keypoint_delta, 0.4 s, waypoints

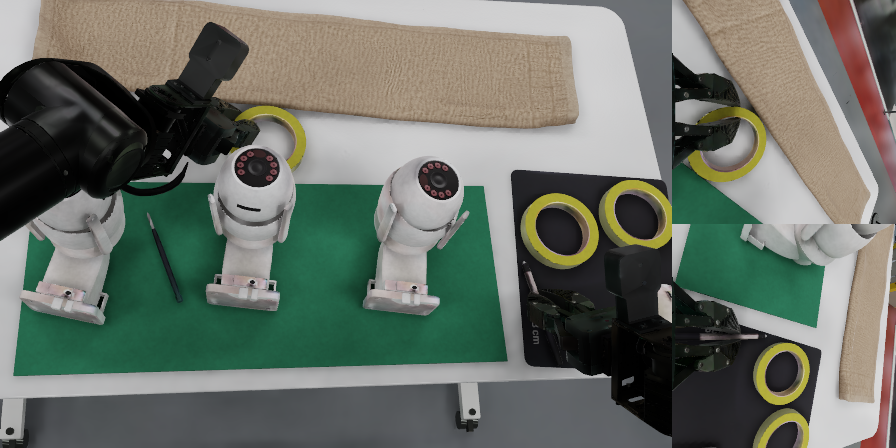R 395 835 227, -14 82 56, 97 0 24, 8. L -13 834 464, 39 77 51, 80 0 -60, 17. Camera 851, 13 93 35, 99 -14 0

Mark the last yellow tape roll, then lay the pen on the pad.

R447365538498494506481492506 L524371503507499489539498475
